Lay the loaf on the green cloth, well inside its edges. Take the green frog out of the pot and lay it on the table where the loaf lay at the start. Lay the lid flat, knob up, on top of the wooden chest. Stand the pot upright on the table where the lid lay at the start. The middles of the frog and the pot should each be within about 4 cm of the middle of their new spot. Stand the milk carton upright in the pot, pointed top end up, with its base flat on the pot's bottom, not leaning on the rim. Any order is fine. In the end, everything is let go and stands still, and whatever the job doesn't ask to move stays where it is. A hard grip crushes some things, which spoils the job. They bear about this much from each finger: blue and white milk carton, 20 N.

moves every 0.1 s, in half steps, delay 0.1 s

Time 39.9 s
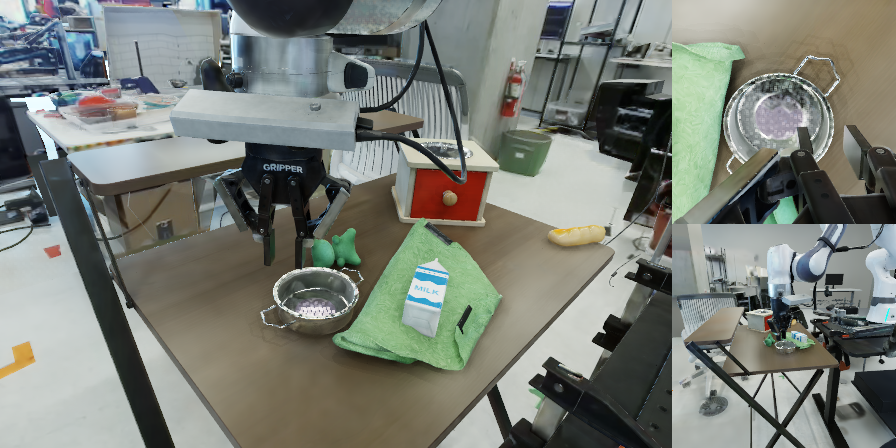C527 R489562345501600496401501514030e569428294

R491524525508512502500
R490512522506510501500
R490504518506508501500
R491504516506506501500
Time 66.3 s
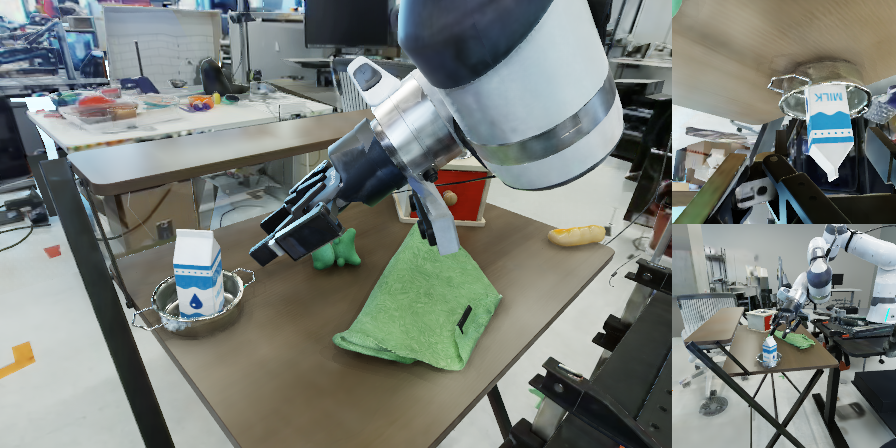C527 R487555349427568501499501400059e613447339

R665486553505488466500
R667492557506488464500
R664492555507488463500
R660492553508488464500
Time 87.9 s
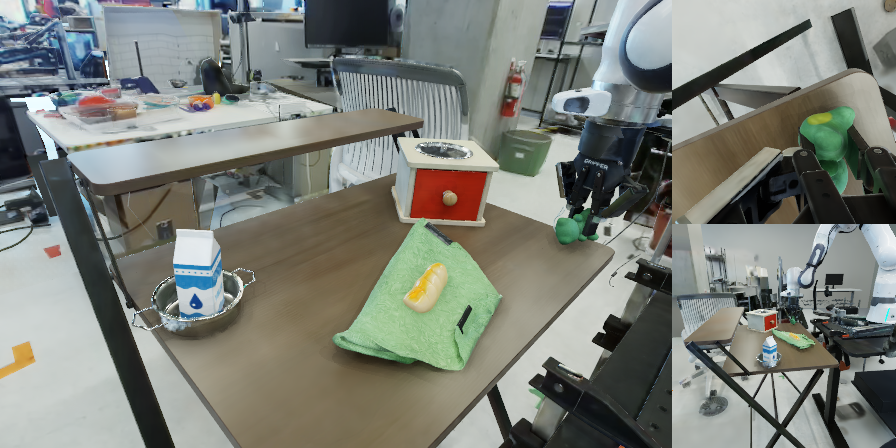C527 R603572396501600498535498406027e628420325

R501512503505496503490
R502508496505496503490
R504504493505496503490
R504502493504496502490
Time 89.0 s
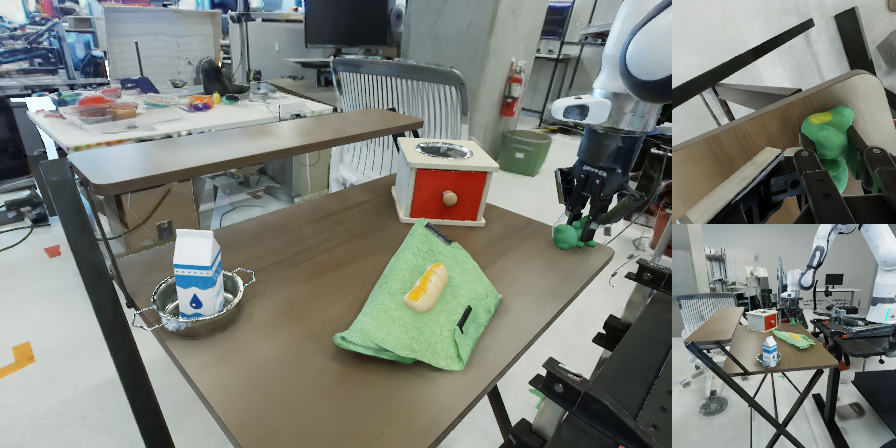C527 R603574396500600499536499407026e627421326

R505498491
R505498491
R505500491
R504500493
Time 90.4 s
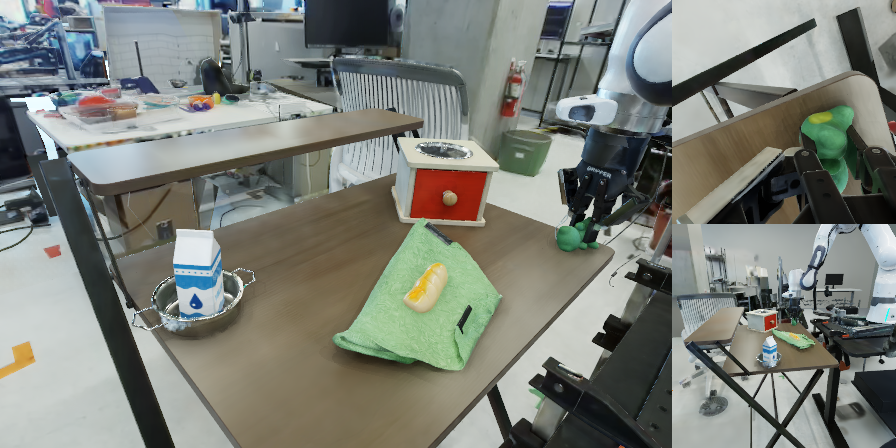C527 R603574394500600500537500407034e628421326

R498498504500500500520
R497496510503500499510
R498494512
R498494512
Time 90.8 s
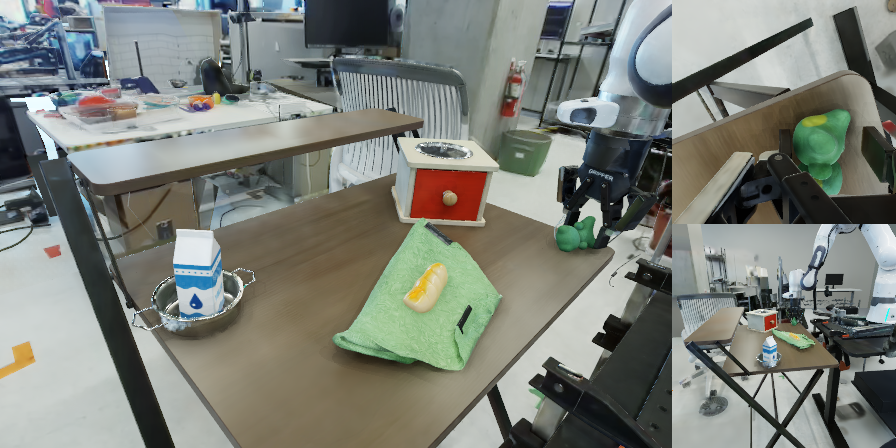C527 R603575393500600499537499407054e628421326

R498494512
R501472503
R502452492
R503410490
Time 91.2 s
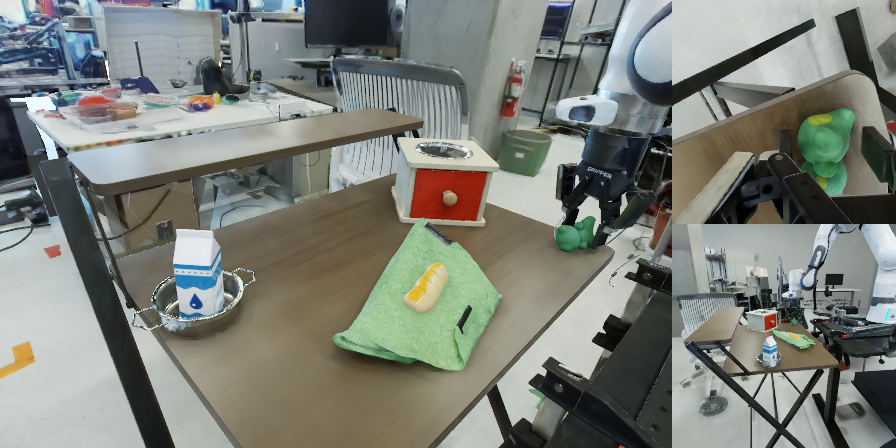C527 R603573395500600501537501407054e627419324

R502376483
R502364476
R502366471
R502396476
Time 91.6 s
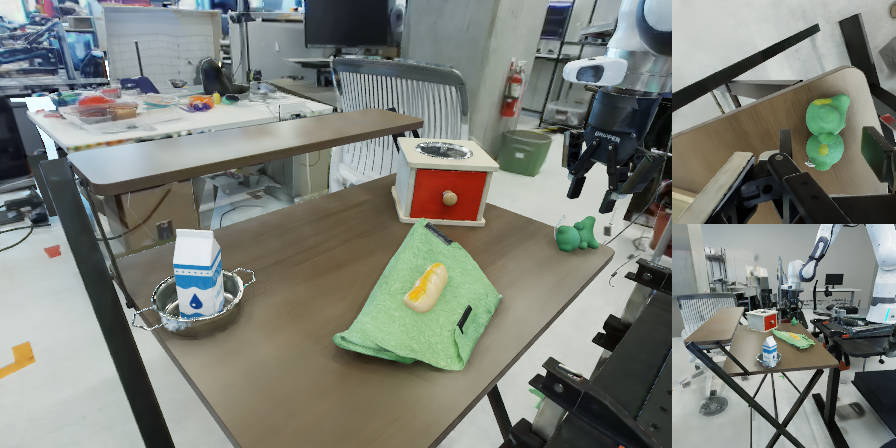C527 R603556397501600503537502407054e628412316

R501426482495500502500
R501462482494500503500
R499486481494500503500
R499498481494500503500
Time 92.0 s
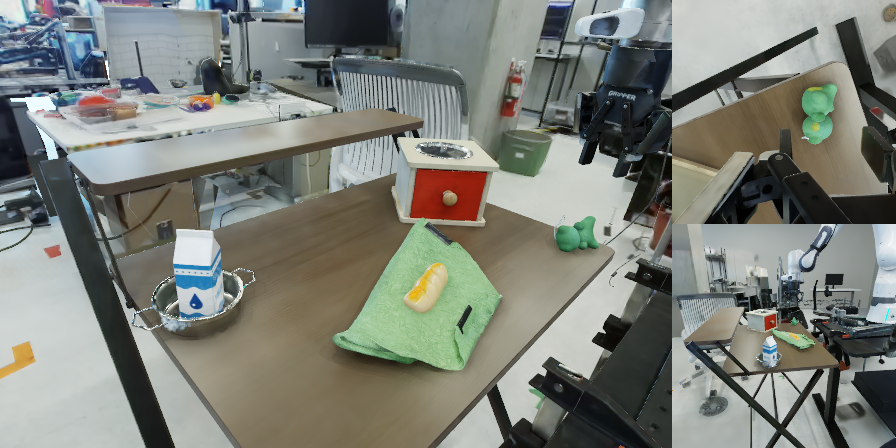C527 R603546397502600503536502407054e628406309

R498502483494500503500
R498502483495500504500
R497502485495500504500
R498500487
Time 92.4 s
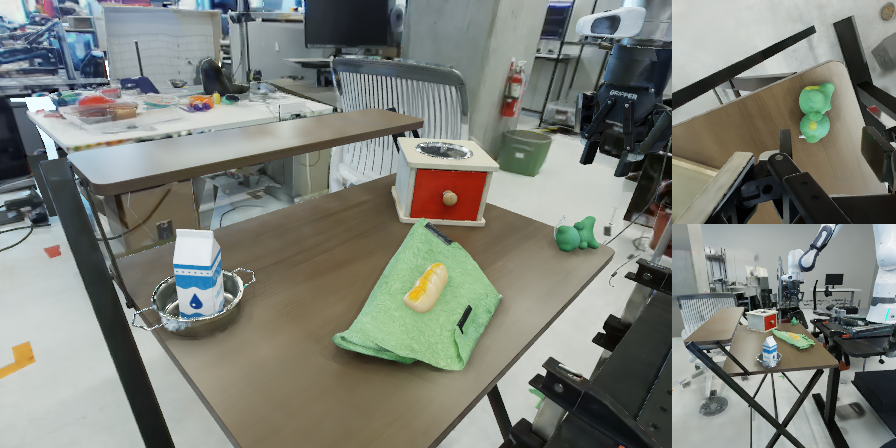C527 R603546396501600501536501407054e628406309

R499500490
R498498495
R499498497
hold
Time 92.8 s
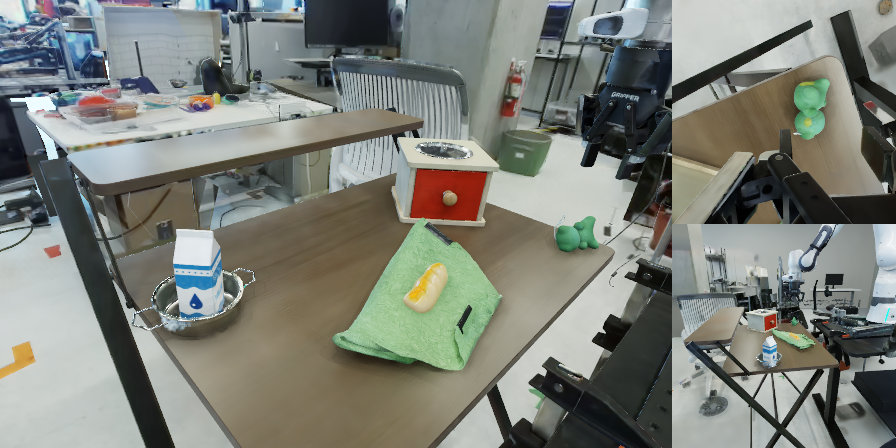C527 R603547395500600500536500407054e628406309

hold
hold
hold
hold
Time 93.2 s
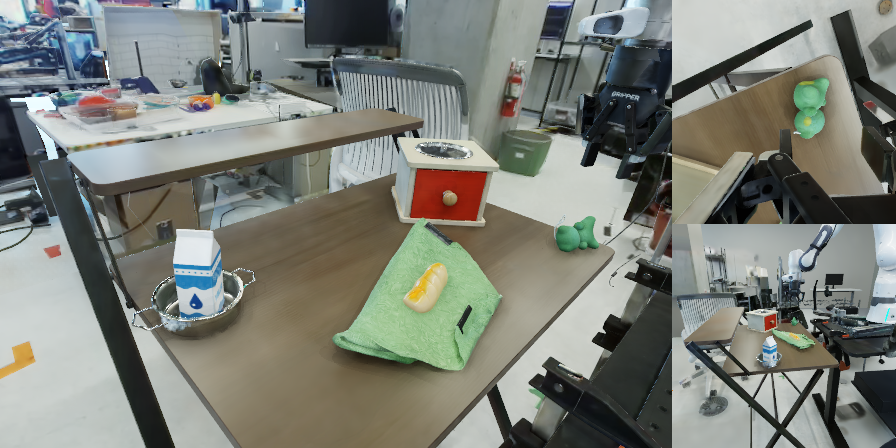C527 R603546395500600500536500407054e628406308

hold
hold
hold
hold
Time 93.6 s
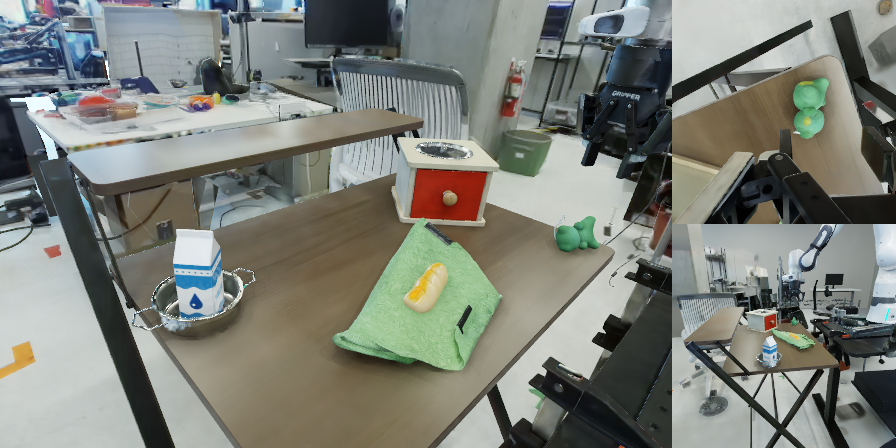C527 R603546394500600500536500407054e628406308

hold
hold
hold
hold
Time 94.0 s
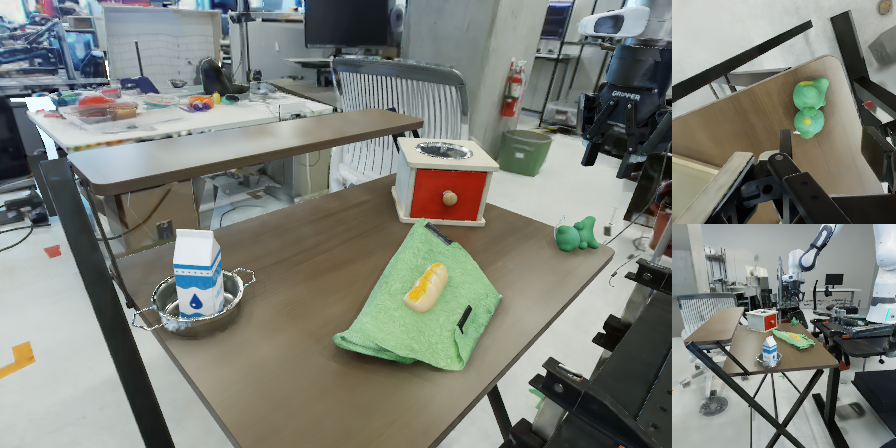C527 R603546394500600500536500407054e628406308

done
